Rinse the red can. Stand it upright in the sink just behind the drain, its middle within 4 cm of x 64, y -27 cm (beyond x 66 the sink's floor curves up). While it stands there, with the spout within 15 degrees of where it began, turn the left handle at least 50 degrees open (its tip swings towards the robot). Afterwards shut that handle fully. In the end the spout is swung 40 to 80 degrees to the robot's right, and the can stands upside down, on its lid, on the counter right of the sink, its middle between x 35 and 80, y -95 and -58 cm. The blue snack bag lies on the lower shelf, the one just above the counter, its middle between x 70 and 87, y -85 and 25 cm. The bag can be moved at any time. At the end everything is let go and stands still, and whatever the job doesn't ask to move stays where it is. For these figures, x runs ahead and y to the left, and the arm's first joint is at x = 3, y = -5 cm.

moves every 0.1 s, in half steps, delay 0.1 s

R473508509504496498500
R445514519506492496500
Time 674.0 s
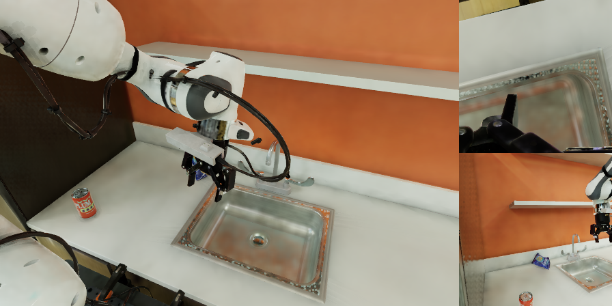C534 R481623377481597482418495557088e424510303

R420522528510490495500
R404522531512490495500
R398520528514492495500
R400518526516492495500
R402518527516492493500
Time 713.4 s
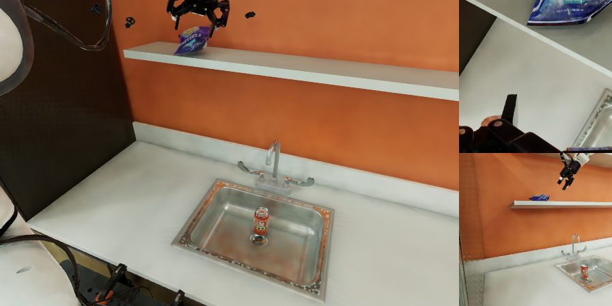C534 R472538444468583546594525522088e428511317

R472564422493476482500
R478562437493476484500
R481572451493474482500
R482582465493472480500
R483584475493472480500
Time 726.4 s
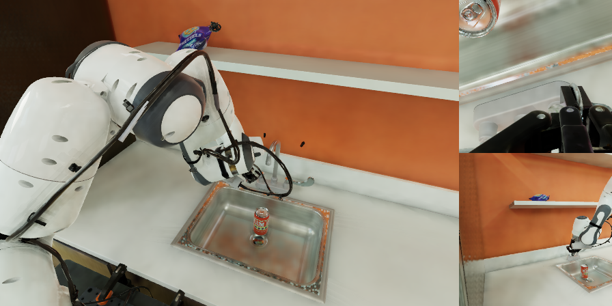C534 R518665444528591531429499570006e464537345

R478498535498558498494
R480498537498560496494
R482498539498560496494
R484498539498562498494
R488498541498562498494
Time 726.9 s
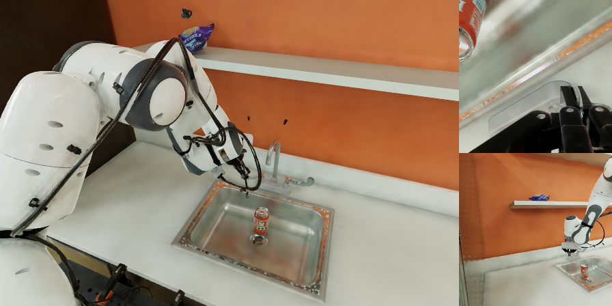C534 R514665449537591518457499590006e456538353

R490498543498564498494
R491498546498564498494
R493498546498564498494
R497498546500560498494
R500498544500554498494
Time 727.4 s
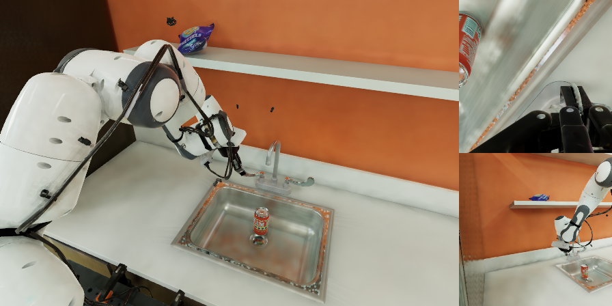C534 R512665455541591504490500599006e451542360

R502498540500548498494
R502498532498536498494
R504498530498534496494
R504498530498534496494
R506498532498536496494
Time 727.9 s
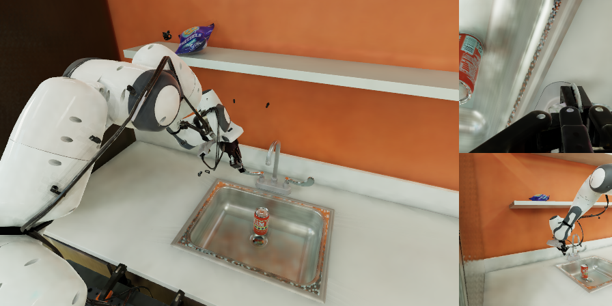C534 R512665459540591497508500600006e450546364

R506498532498536496494
R505498526498528496494
R505498520498520496494
R505498516498514496494
R503498514498512496494
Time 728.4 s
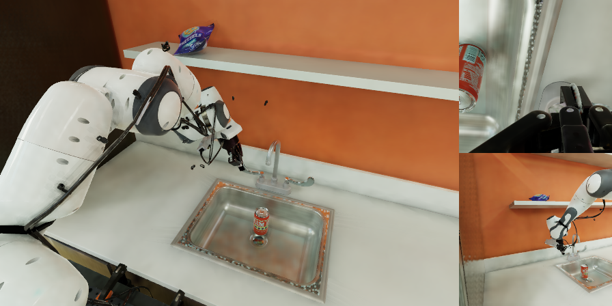C534 R512665461540591492520500598006e450550367

R503498514498510496494
R503498514498510496494
R503498512498508496494
R503498510
R502498508
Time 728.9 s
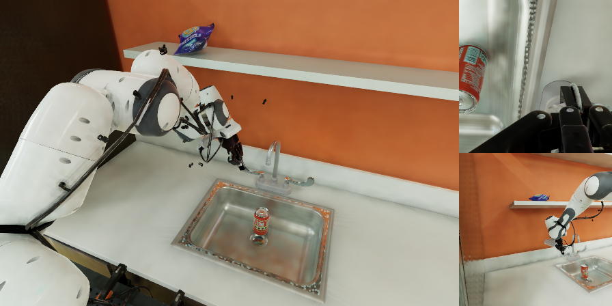C534 R512665462541591489524501597006e449552369

R502498508
R502498508
R501498510
R501498510
R501498510
R501498510
R501498510
R501498510
R501498510
R501498510504498500529
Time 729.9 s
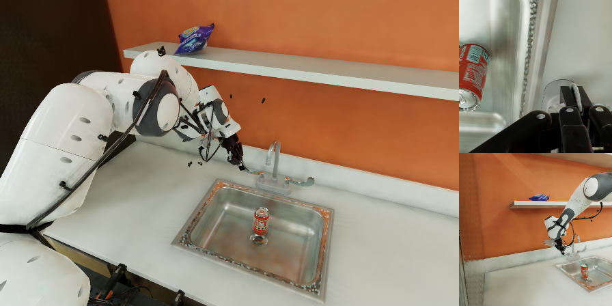C534 R512665462541590487525502597006e448553369

R501498510504498500529
R502500508504498500528
R498508500502498502518
R496516492500498502509
R497518490
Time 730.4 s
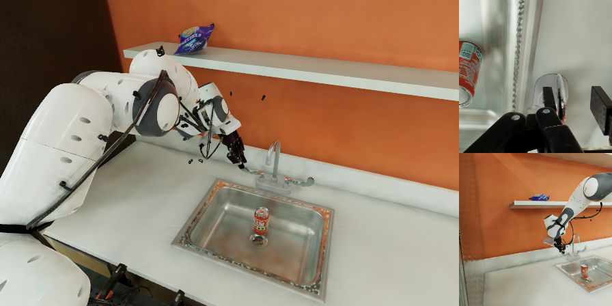C534 R513663464542590489525500597035e448553369

R497514490
R499508490
R499502490
R500498492
R500496494
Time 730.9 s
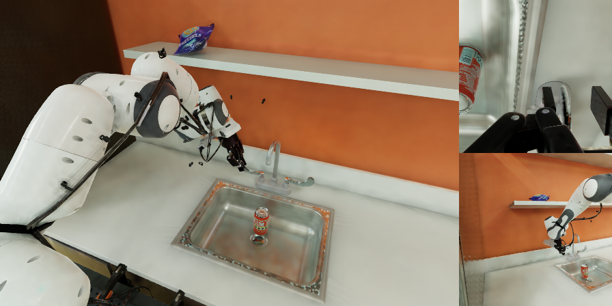C534 R512666464541591489525500597035e448554370

R498494494
R470480498500500500519
R442468501500500500519
R418458503500500500517
R430464500500502500507
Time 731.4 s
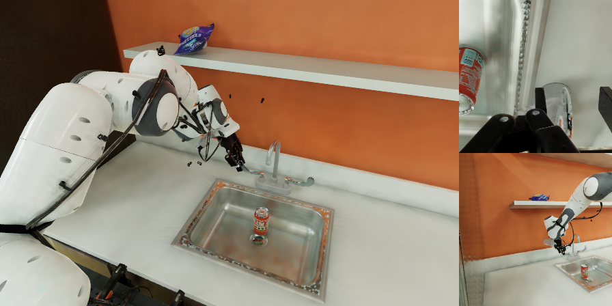C534 R508664465541591491523499597055e447551368

R442460471498492498514
R455456441496482498514
R473452416496470496524
R486448401496462494514
R495452406498464494512
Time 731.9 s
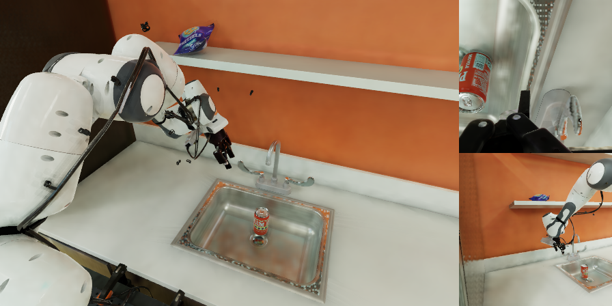C534 R500657459543590495512499599076e443540362

R513452405498462494512
R527452409498460494507
R528458425498466494506
R546458438498468494500
R559458451498468492500
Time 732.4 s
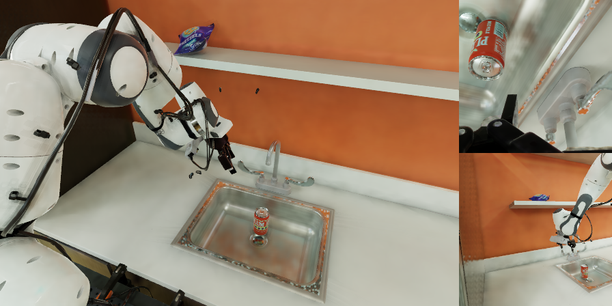C534 R504651445545589504493499600088e442529351

R570458460499466490500
R580458462501468490500
R584460465501468490500
R586460467499468490500
R590466473498474492500
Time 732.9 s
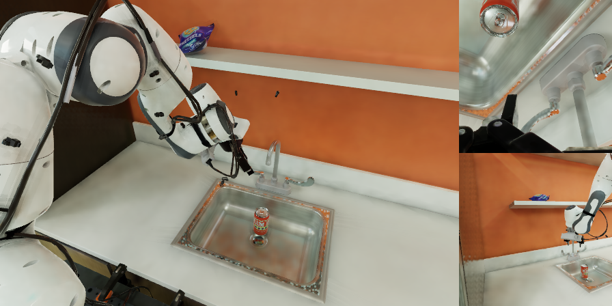C534 R519645437547587515473498596088e445524343

R593474479498480492500
R573482490498486494500
R572490496498490496500
R576494500498492496500
R576496500498482498500
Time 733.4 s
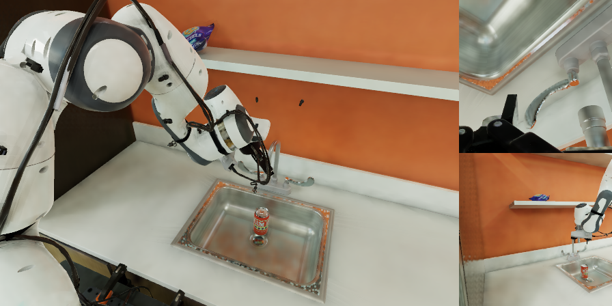C534 R533641431548586518465499594088e449524339

R576500498498474498500
R574504502500462500500
R572506508500454500500
R575506514500448498500
R577506516498446498500
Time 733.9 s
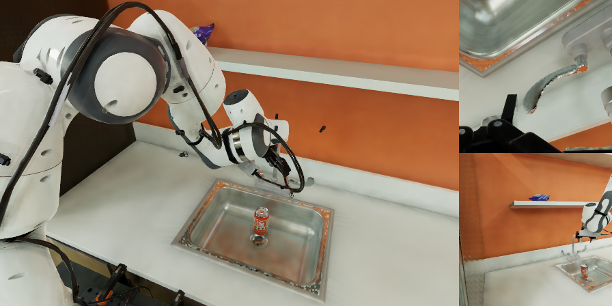C534 R542640429543586527447499585088e456526336

R579506524498446498500
R581506529500446498500
R576508534502450500500
R572508536502456500500
R564508536500464502500
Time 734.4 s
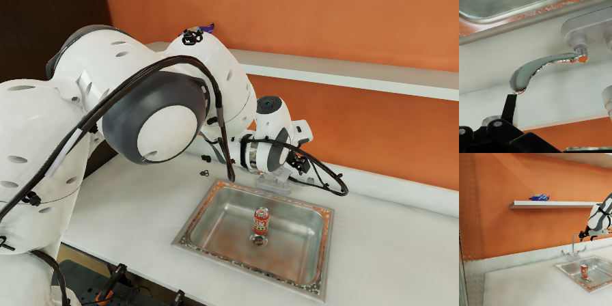C534 R552640430532585541420501560088e469531327

R550506531500476504500
R542504528500480504500
R539502526500482504500
R539502524500482504500
R541500524500482504500
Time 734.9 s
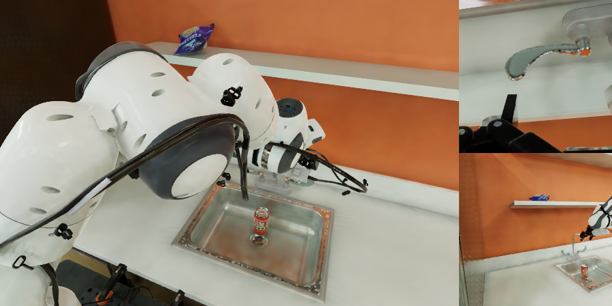C534 R556641433526586545412501548088e478538323

R543500522500482504500
R543498522502484504500
R537498518502490504500
R531498516502494504500
R527498514
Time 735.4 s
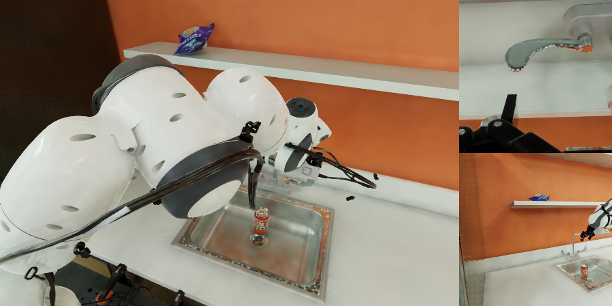C534 R559642435521586547408501540088e481541321

R523498511
R524496509
R522496507
R522496507
R520494505
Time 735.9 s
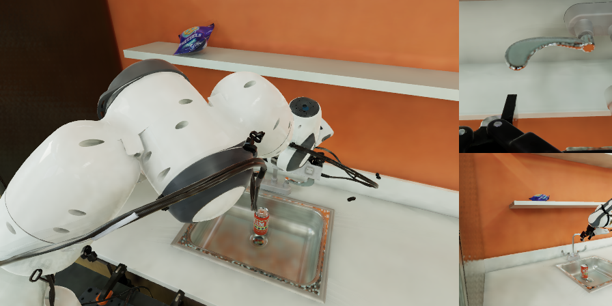C534 R560642436520586547408500538088e483543321

R514494505
R508494502
R504494500
R500496498
R498496498
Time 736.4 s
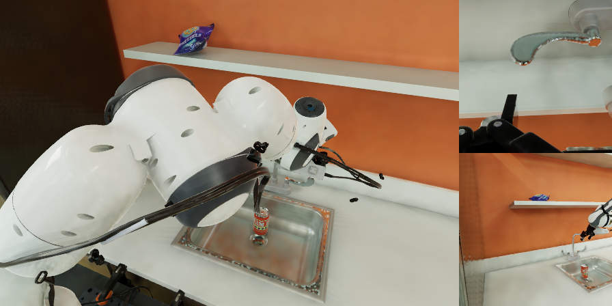C534 R562642437519586547408499539088e484545321

R498496498
R498496498
R498498498
R498498498
R498498498
R498498498
R498498498
R482498471500496498500
R467498446500490498500
R460500434500488498500
R446512421500484500500
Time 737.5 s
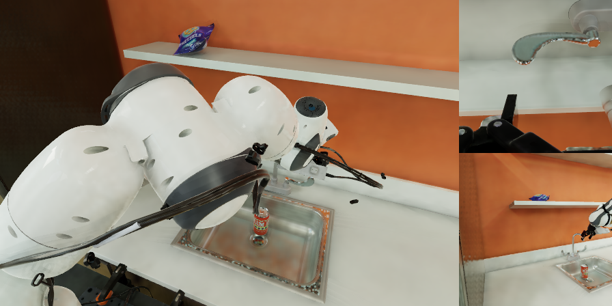C534 R562640434518586548407499537088e484544319

R435524416502480500500
R438526432502482498500
R437546446504482498500
R434562460506480498500
R431574472508478498500
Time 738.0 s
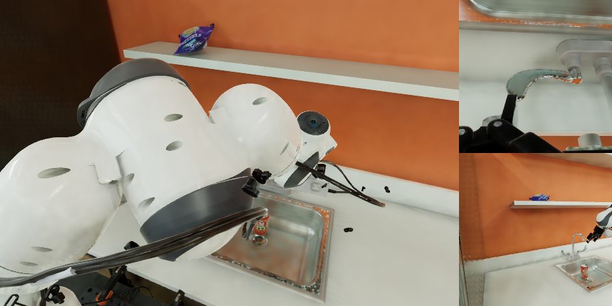C534 R555645421513586550404499527088e483540307

R431580478510476499500
R435582482512476497500
R437582484514476497500
R439582485516474497500
R439580487516474497500
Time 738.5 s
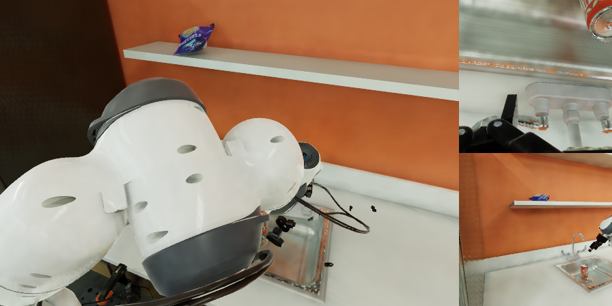C534 R544659415506585553401498514088e486545301

R445574489516476497500
R456552500514482497500
R462542504514484497500
R466536504512486495500
R468532504510488495500
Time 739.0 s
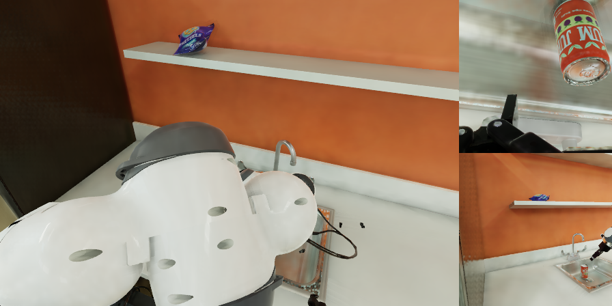C534 R536672411499582557400497502088e491554295

R470530502510488495500
R474526503508490494500
R478522503508492494500
R480518505508492496500
R480516505508494496500
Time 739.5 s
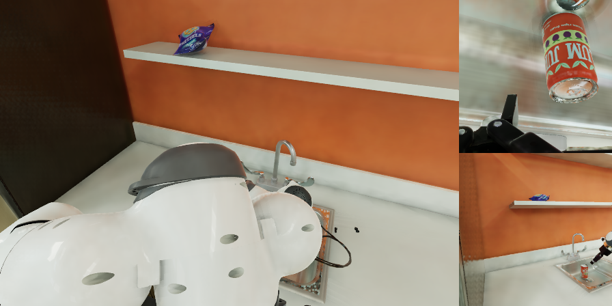C534 R533677409496581559400498496088e493559292

R480516505508494496500
R480516503508494496500
R482512505506494494500
R486506507506496494500
R487502509506496494500
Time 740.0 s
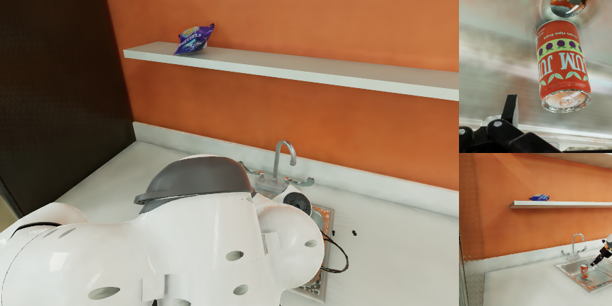C534 R531680409494580559400497494088e494561291

R489500509506498494500
R489500509506498496500
R489500509506498496500
R490502507
R494502504
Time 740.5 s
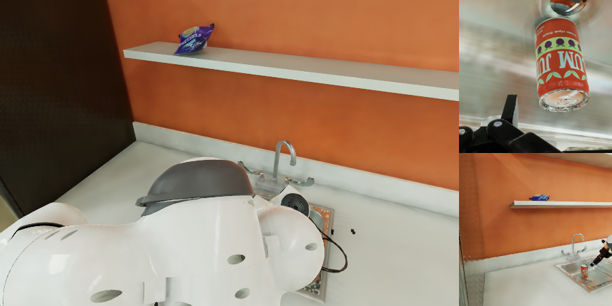C534 R530680410495579561400500492088e494562290

hold
hold
hold
hold
hold
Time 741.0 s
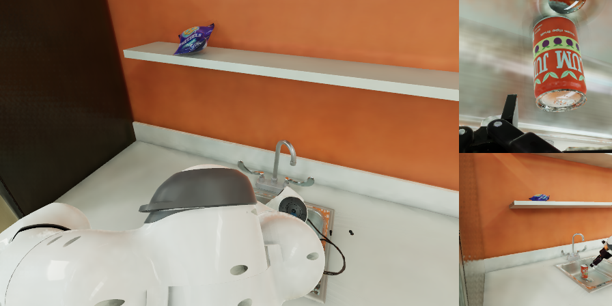C534 R530681410495578562400500492088e495564289

hold
hold
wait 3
R499520520
R498544536
R497564550
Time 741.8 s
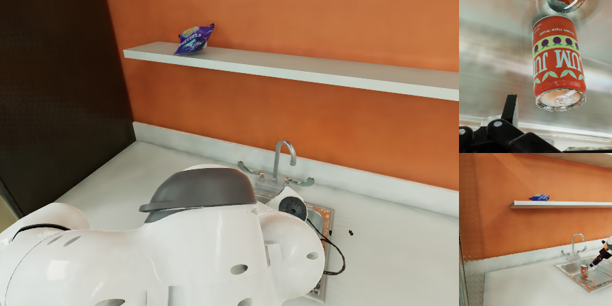C534 R529681410495578562400499492088e495565291

R501562548
R503562546
R508556539
R510552533
R510548529
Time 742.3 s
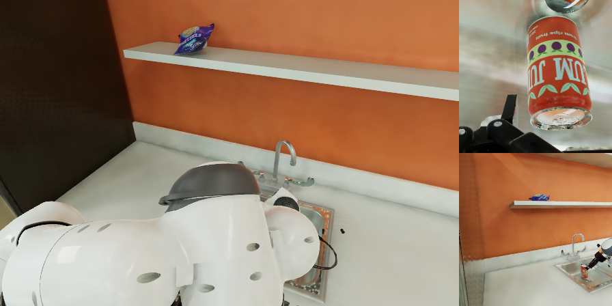C534 R528690418494579561400499492088e498570299

R509544527
R509540523
R507536520
R507534518
R505534518
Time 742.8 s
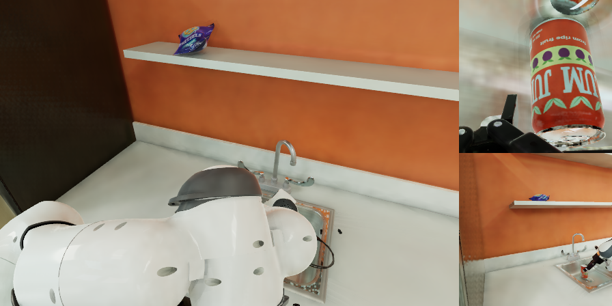C534 R528693421494578562400499492088e499574302

R505534516
R503530512
R503526510
R504522506
R504520504
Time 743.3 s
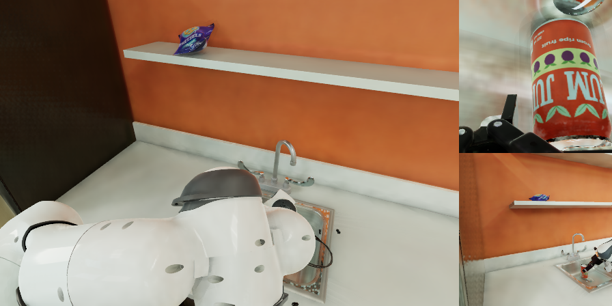C534 R528695423494578562400499492088e499576304

R504520504
R504520504
R502518504
R502512504
R502506502
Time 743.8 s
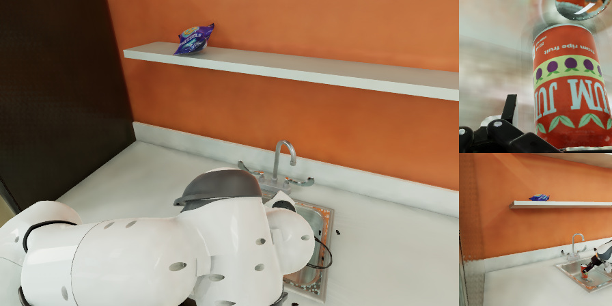C534 R528697423495579562400500492088e499577305

hold
hold
hold
hold
hold
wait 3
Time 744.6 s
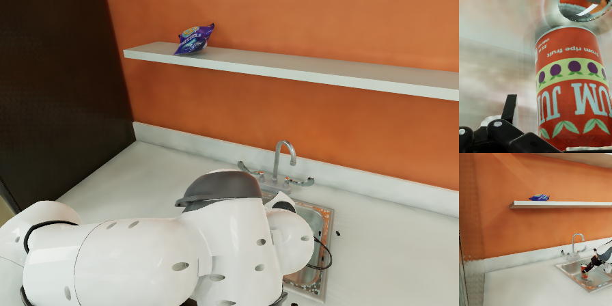C534 R529698423495579562400500493088e500578305

hold
hold
R498498500498498498460
R498498500498498498460
R498498500498498498460
R498498498498498498460
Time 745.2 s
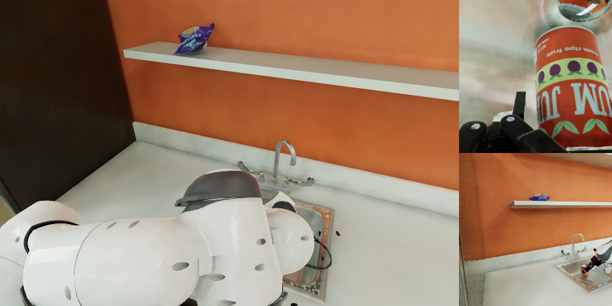C534 R529698423495579562400499493070e500578306

R500498496498500500460
R500498496498500500460
R500498496498500500460
R498498496500500500460
hold
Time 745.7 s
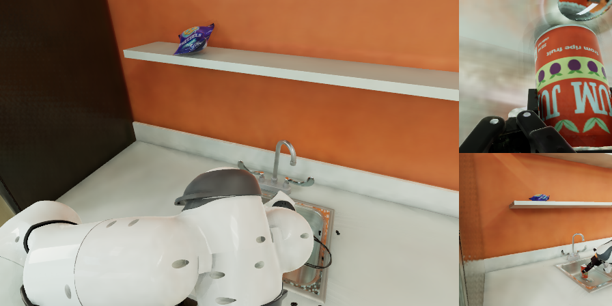C534 R529698423495579561400500492057e499577306

hold
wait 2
R501454488488500499490
R503410478476500499490
R506372466464500498490
R506346458454500497490
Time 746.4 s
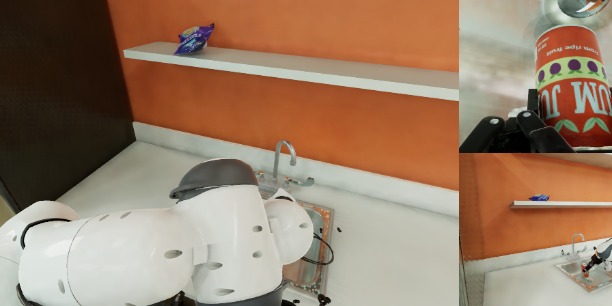C534 R530691421496582557400500492057e496568307

R513352447450500495490
R520372437446498493490
R532410424448498491490
R545442418450496491490
R542470434462498494490
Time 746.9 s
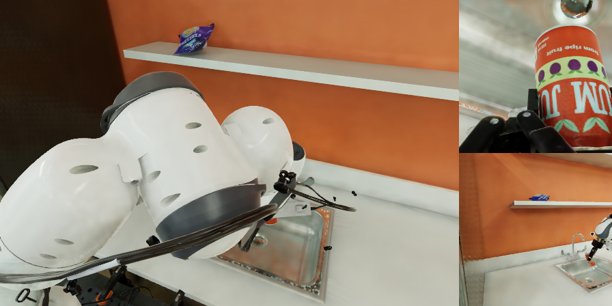C534 R534669411499595530401503487057e484543312

R554490437464498494490
R562500439464496492490
R563504443464494492490
R572504440463492490490
R578504436461490490490
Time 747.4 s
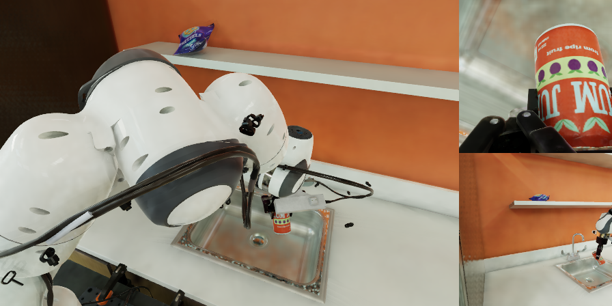C534 R542667400502599512401504484057e480538316

R574504440463492490490
R578504436461490488490
R578506432459490488490
R574508438463490490490
R576510436461490490490
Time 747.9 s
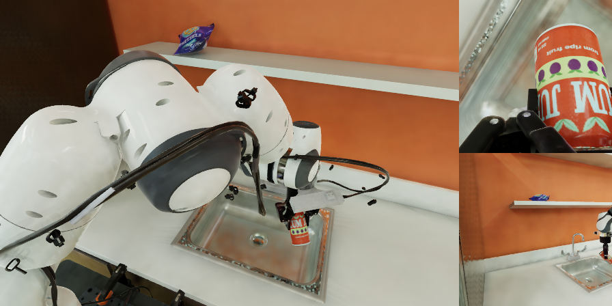C534 R553667388509599490403506478057e479539321

R580514432459490490490
R576520438462490492490
R578524436460488492490
R582526433458488492490
R578526436460488492490
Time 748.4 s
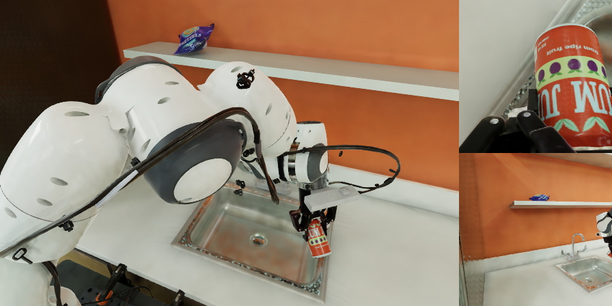C534 R565665375517593468405507471057e480541326

R580526436460488492490
R582526433458488492490
R578524436460490492490
R580524432458490492490
R582524431456488492490
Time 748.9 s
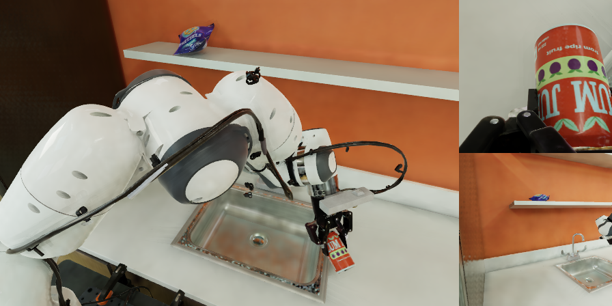C534 R575665365524585453407506465057e482546330

R578524434458490492490
R580528432456490492490
R578530432456490492490
R576530436458490492490
R561544453468492494490
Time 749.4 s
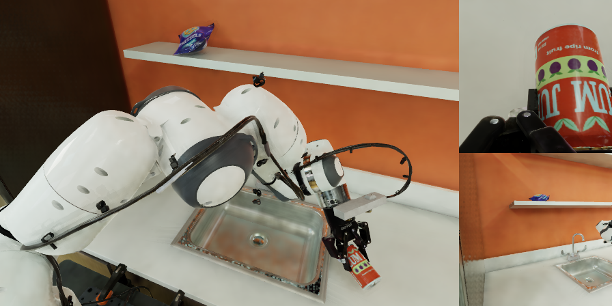C534 R588666352532570436409503458057e485554334

R548552467476494497490
R537556478482496499490
R531554482484498499490
R529548484486498499490
R527544484486498499490
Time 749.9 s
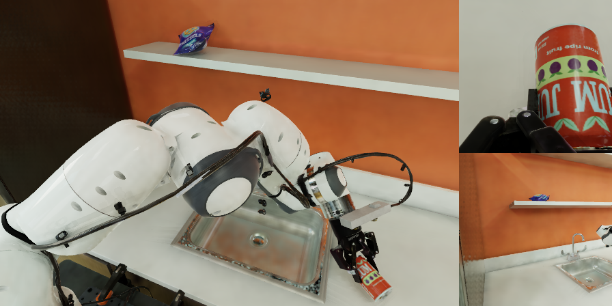C534 R592671349534566433410502456057e487561337

R525542483486498499490
R523540483486498499490
R521542481486498499490
R519538481486498499490
R517534483486498499490
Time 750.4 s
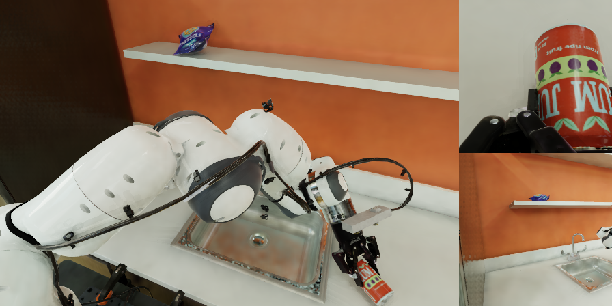C534 R594675348534565433410502456057e488564337

R515528485488498499490
R515524485488498499490
R513522485488498499490
R513524485488498499490
R509524486490498499490
